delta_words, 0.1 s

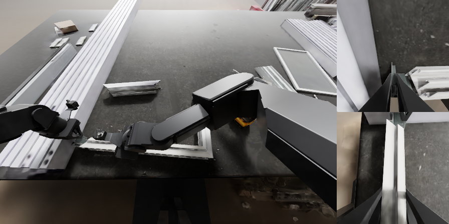R -174 423 91, -59 80 3, 6 1 100, 37. L -366 427 133, 5 100 -3, 100 -6 -7, 9. Base. Camera 481, 0 87 50, 100 0 0

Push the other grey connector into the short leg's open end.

R close 9 L right 2 up 1 ccw 1 tipleft 1 close 9 B500500500
